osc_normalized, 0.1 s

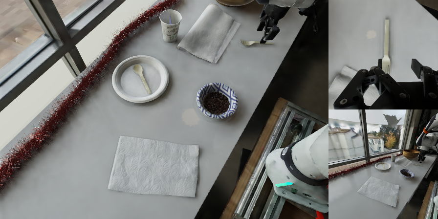R 295 -429 70, 3 -2 -100, -55 84 -3, 62. Camera 260 346 735, 25 -37 -90, -84 -55 0

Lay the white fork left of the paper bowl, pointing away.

[-0.002, -0.017, -0.001, 0.004, 0.007, -0.006, -0.41]
